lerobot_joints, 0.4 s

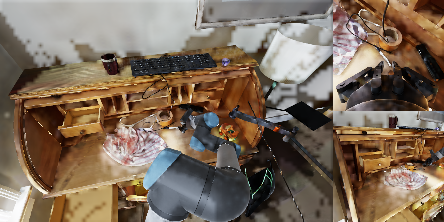R joints -218 -48 88 -147 -54 -79, 751 -239 242, 55 31 -78, 66 -73 17, 30. Camera 177 -14 1054, 66 -14 -74, -22 -98 -1
{"j1.pos": -218.4, "j2.pos": -48.0, "j3.pos": 88.2, "j4.pos": -146.9, "j5.pos": -54.1, "j6.pos": -78.7, "grip.pos": 35}

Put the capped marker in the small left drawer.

{"j1.pos": -218.4, "j2.pos": -44.7, "j3.pos": 82.0, "j4.pos": -136.2, "j5.pos": -51.8, "j6.pos": -91.6, "grip.pos": 35}
